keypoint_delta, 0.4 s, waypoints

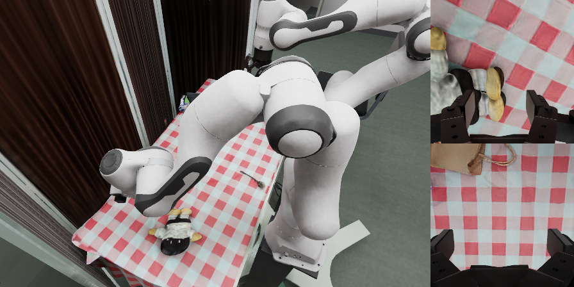R 195 626 950, -1 100 1, 89 2 -46, 85. L -203 799 437, 17 96 20, 2 -21 98, 48. Camera 934, 0 75 67, 100 0 0

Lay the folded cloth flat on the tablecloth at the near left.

L554510634490469547492497566
